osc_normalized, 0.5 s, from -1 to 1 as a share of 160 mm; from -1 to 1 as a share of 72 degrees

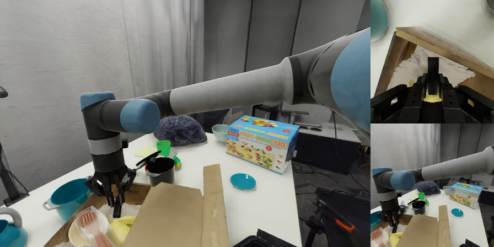R 753 269 98, -8 7 -99, -66 -75 0, 17. Camera 394 445 444, 51 -79 -33, -84 -54 -2

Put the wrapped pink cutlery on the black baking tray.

[0.001, 0.001, 0.000, 0.001, -0.002, -0.001, 0.26]
